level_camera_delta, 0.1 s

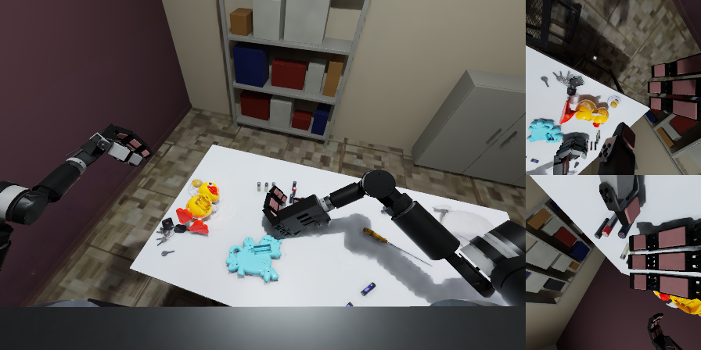R 89 706 464, -13 94 30, -97 -19 18, 31, tips -22 93 158, -35 122 151, -39 143 128, -37 162 102. L -394 539 506, 83 3 56, 40 -74 -55, 76, tips -28 -96 159, -10 -176 184, -16 -198 159, -12 -215 128. Base. Camera 737, 0 77 64, 100 0 0

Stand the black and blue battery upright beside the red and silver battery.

R501492489500500500499t500500500 L500500500500500500499t500500500i500500500m501499500r501500500
